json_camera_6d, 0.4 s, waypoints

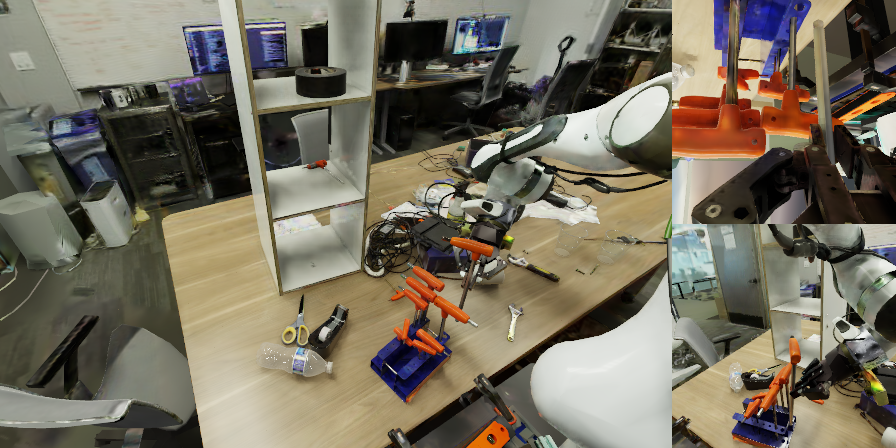R 326 149 799, -44 88 -18, 81 31 -50, 10. Camera 832, 0 -81 -59
{"arm": {"position": [0.326, 0.149, 0.799], "rotation": [0.382, 0.362, 0.850, 0.813, 0.306, -0.495], "gripper": 0.010}}

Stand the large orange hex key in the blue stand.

{"arm": {"position": [0.309, 0.170, 0.802], "rotation": [0.406, 0.337, 0.850, 0.812, 0.294, -0.504], "gripper": 0.000}}
